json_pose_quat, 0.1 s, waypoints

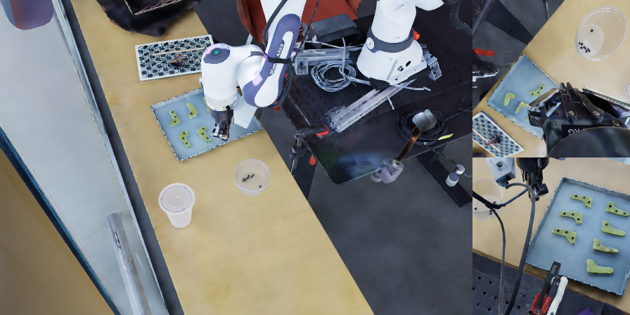R 543 26 90, -4 2 -100, 67 74 -1, 9. Camera 849 869 1241, -22 -54 -82, -93 38 0
{"arm": {"position": [0.543, 0.026, 0.090], "rotation": [0.020, -0.360, -0.933, 0.000], "gripper": 0.009}}

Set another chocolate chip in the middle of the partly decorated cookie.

{"arm": {"position": [0.513, 0.149, 0.092], "rotation": [0.000, -0.375, -0.927, 0.001]}}
